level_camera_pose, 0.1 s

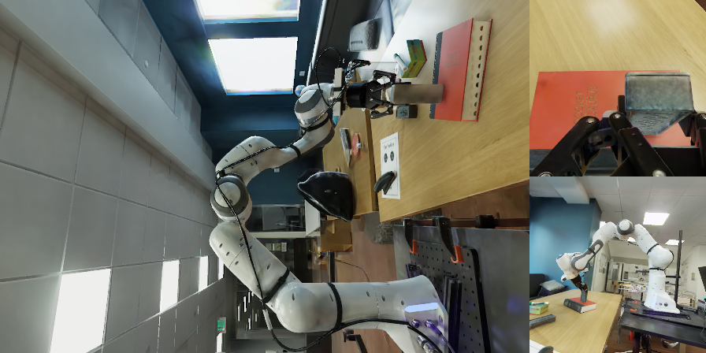R 756 350 -425, -61 72 33, 48 0 88, 50. Camera 499, 97 -5 -25, 5 100 0
R689588144439572533548500588050

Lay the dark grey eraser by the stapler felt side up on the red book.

R691590142438571533547500588011
